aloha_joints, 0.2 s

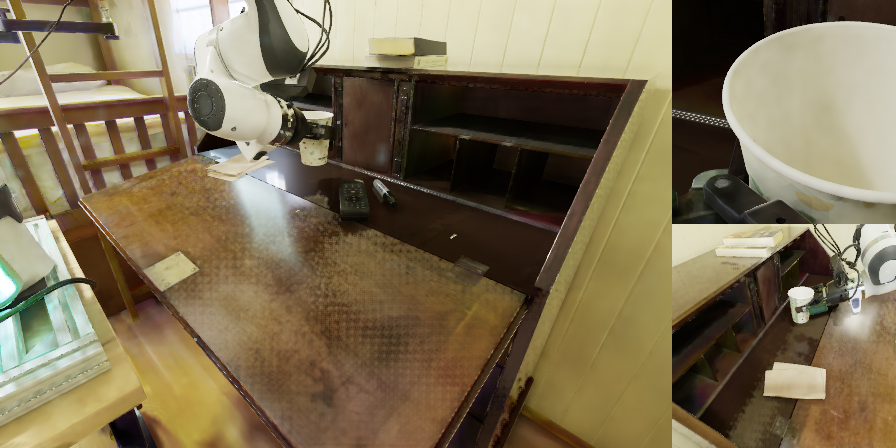R joints -18 15 1 -140 134 127 19, 604 -65 105, 89 33 -32, 34 -94 -1, 79. Camera 88 -655 286, 61 63 -48, 72 -70 0
[-0.311, 0.258, 0.013, -2.443, 2.345, 2.216, 0.332, 0.90]

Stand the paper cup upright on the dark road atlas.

[-0.311, 0.264, 0.012, -2.440, 2.351, 2.215, 0.327, 0.90]
